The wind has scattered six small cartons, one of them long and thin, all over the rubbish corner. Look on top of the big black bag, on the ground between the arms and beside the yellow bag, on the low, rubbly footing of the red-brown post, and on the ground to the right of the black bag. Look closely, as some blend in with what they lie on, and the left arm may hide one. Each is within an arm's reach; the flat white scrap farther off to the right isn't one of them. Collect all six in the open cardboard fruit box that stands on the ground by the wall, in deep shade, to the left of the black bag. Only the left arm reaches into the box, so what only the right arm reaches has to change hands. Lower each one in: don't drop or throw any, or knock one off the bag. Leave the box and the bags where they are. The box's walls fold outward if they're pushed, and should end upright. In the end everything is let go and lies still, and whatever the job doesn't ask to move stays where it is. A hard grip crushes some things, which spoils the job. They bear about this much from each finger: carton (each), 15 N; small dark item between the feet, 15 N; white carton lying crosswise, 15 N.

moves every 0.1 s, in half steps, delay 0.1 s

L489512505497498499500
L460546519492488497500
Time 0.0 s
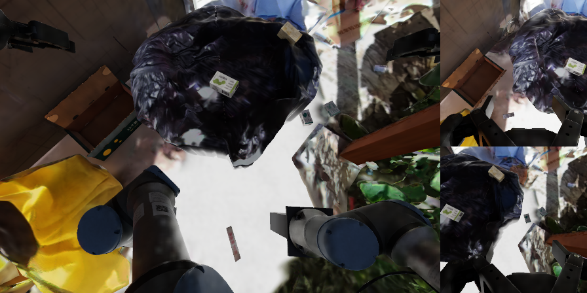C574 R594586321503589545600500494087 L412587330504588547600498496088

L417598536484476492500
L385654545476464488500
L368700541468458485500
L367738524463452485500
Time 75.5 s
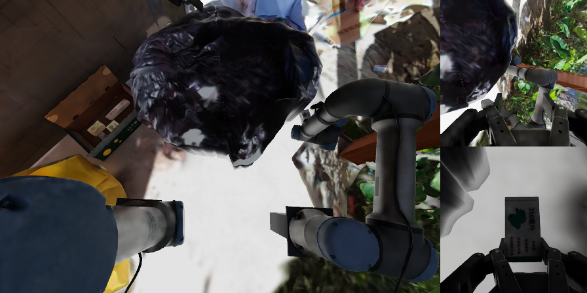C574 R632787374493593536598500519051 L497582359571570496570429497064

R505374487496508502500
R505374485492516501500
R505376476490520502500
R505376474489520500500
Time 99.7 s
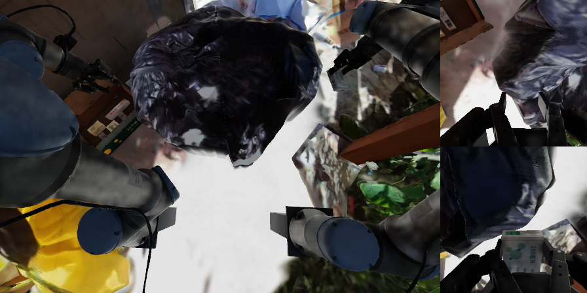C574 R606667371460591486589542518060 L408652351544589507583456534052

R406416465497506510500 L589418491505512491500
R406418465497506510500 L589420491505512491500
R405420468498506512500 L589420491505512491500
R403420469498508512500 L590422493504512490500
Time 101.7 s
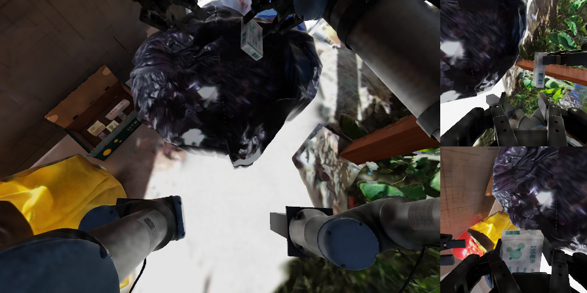C574 R514598358430571492571570497060 L492584345570571497571430498052

R471484508 L529482501
R502504504
R502504504
R502504504
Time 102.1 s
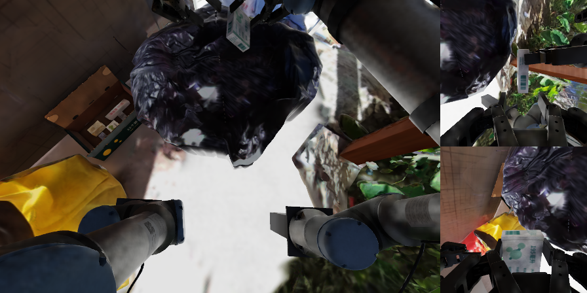C574 R510596358429570492570571497060 L496582345571570496570429496052

R501504502
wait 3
L517516504
L555548508501500502500
L591576506
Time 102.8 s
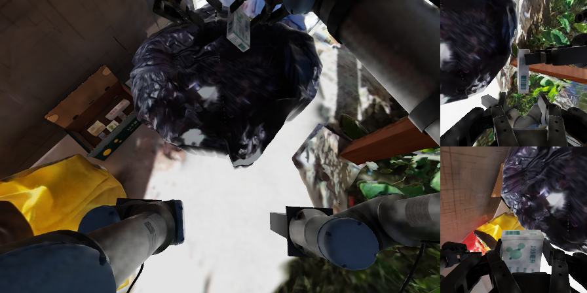C574 R510596359429570492570571497060 L499585346571570496570429496052

L588570498
L548538496
L514510497
hold
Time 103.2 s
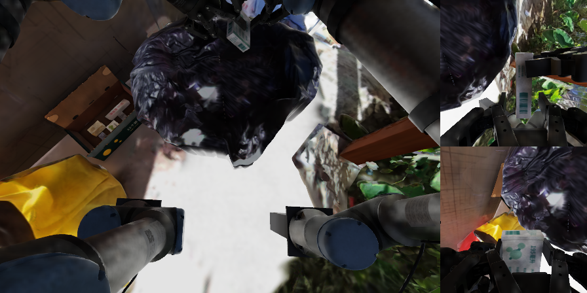C574 R510596359429570492570571497060 L509594346570571496571429496052

hold
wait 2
L502500499500498500470
L502500499500498500470
L502498499500500500470
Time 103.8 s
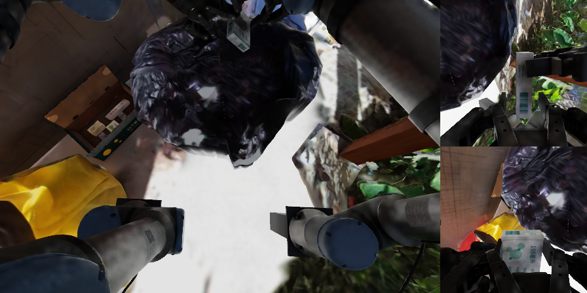C574 R510596359429570492570571497060 L510594346570571497571429497030

L500498500500500500485
hold
hold
hold
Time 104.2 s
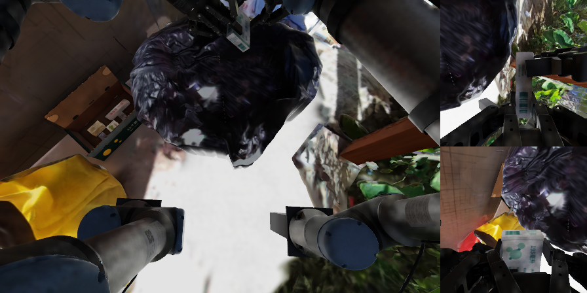C574 R510596359429570492570571497060 L510594346571571497571429497022

hold
R500502500500500500515
R498502501500500500515
R503498501500500500514
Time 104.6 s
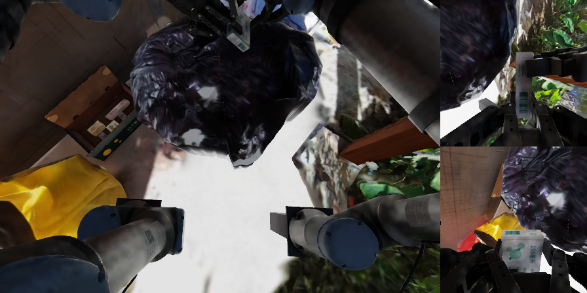C574 R510596359429570492570571497074 L510594346571571497571429497022

R507490501
R536462505
R561436507
R582414510
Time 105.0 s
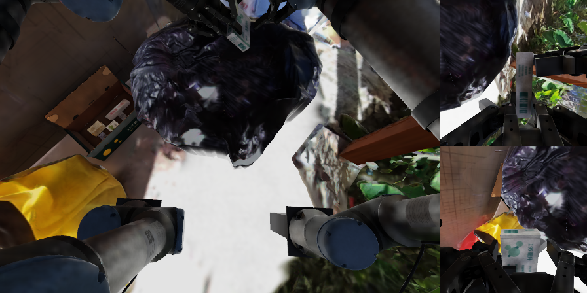C574 R516592360429570492571571496075 L510594346571571497571429497022

R583410507
R556436505500500500512
R529464501500500500512
R504490498500500500510
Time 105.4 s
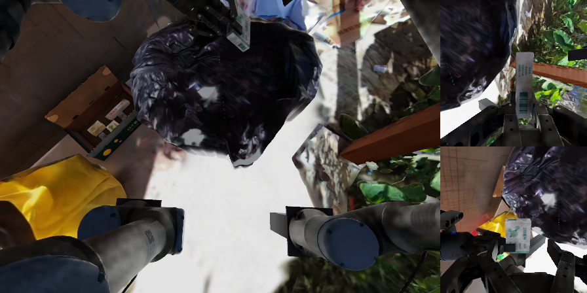C574 R526580361429570492571571496087 L510594346571571497571429497022

R502496499
hold
hold
L481512523500496504500
L425542587498484516500
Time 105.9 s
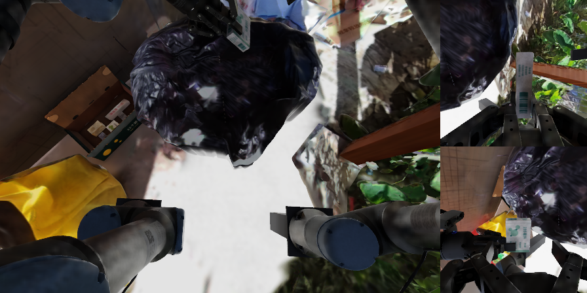C574 R527580361429570492571571496087 L509594347570571497571430497022

L339586672496466532500
L369568638497472525500
L312592664496464532500
L233622687493452542500
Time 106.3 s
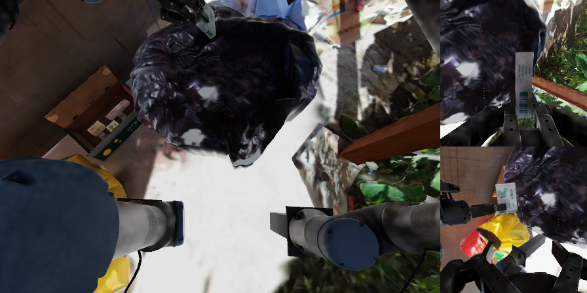C574 R527580361429570492571571496087 L486607371558582506581442511022

L259608666492456538500
L232614638491454536500
L191626622490448539500
L225610604492454533500
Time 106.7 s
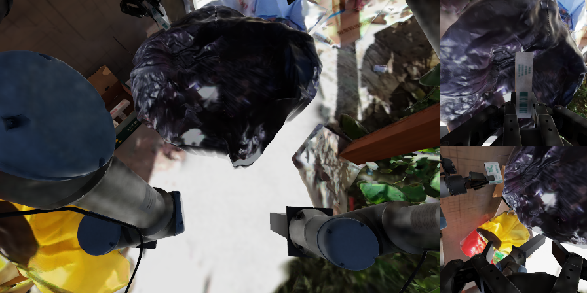C574 R527580361429570492570571496087 L430631402529594516584467542022

L258596563491460530500
L281584540491464525500
L308572533494470522500
L399538511496484512500
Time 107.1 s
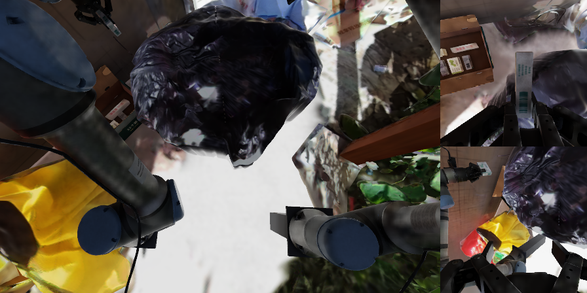C574 R527580361429570492570571496087 L388647411508599515576484563022

L467512505500496504500
L474510504
hold
hold
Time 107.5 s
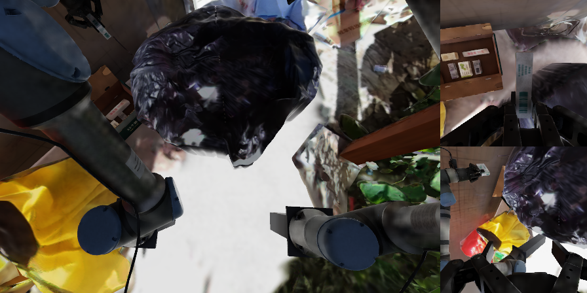C574 R527580361429570492570571496087 L385649412506599515575486565022

hold
L493518505
L474570515498496501500
L450644525496494502500
L428722525493492503500
L421780513491492504500
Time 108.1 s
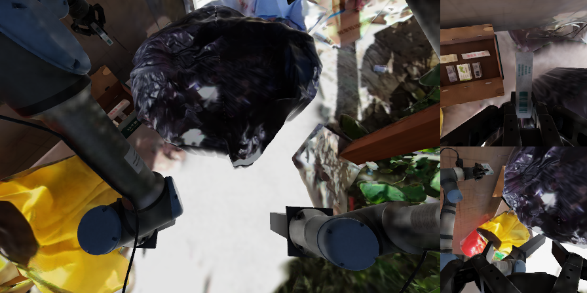C574 R527580361429570492570571496087 L375677416505599512573488568022

L449696502493494503500
L453716485493492503500
L453758463493492503500
L459728463493492503500
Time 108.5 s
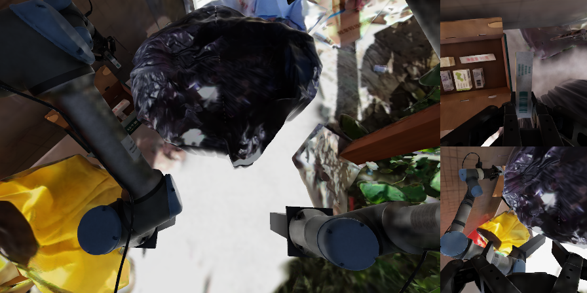C574 R527580361429570492570571496087 L366715414502600509570492571022

L472722442493494503500
L482736423493492503500
L486708430494494502500
L497678424494494502500
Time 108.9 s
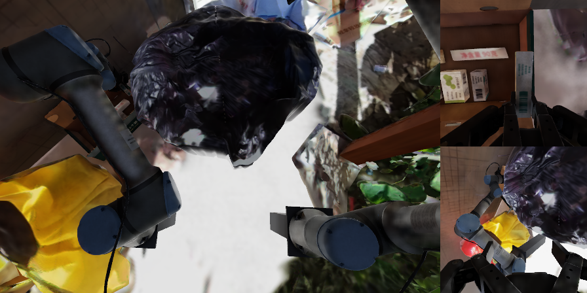C574 R527580361429570492570571496087 L362757402500600504567497574022

L503666419494494502500
L507690400493494503500
L508616434496496502500
L506550467
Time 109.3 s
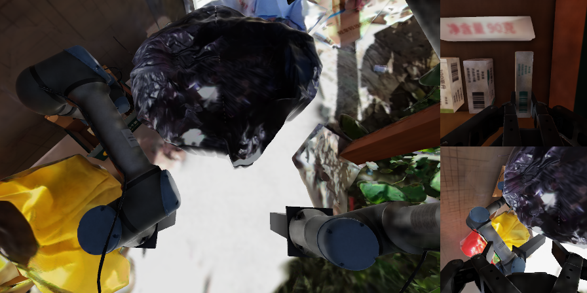C574 R527580361429570492570571496087 L363784388499600501565500576022

L503514490
L502504495
L502504495
L502502495
L503502497
L503502497
L503502497
L503502497
L503502497498500501513
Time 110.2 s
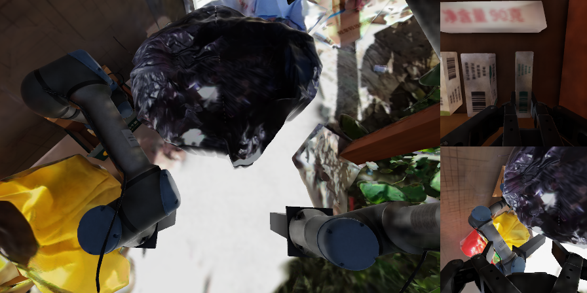C574 R527580361429570492570571496087 L363785388498600502564500577022

L503504497498500501513
L503502497498500501513
hold
L500454500
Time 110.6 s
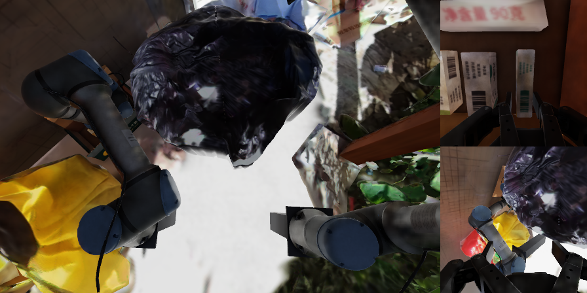C574 R527580361429570492570571496087 L363786387498600501564501577035

L500408500
L499370503
L499370503
L499372503
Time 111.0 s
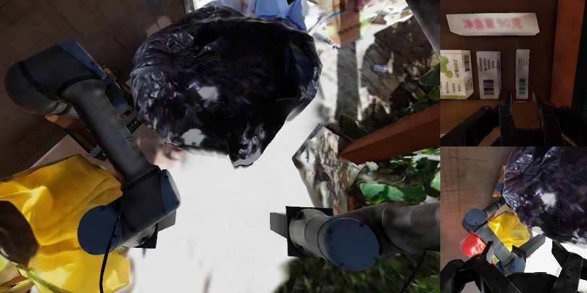C574 R527580361429570492570571496087 L363764387498600501564501577035

L499372503
L499372503
L499372503
L499372503
